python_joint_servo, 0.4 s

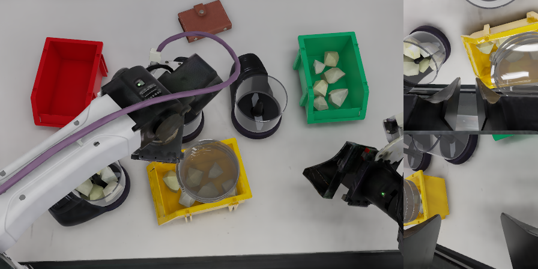R joints 3 39 20 -19 -24 25, 218 -212 105, 70 44 -56, 6 -82 -56, 85. L joints -47 99 89 -71 -15 -40, 239 89 158, 28 9 -96, -8 -99 -12, 22. Camera -1 13 868, 36 0 -93, -1 -100 0
right.servo_j([0.053, 0.680, 0.341, -0.338, -0.416, 0.441])
right.gripper.move(0.085)
left.servo_j([-0.824, 1.726, 1.555, -1.238, -0.266, -0.702])
left.gripper.move(0.022)

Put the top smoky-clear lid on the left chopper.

left.servo_j([-0.823, 1.774, 1.616, -1.047, -0.040, -0.131])
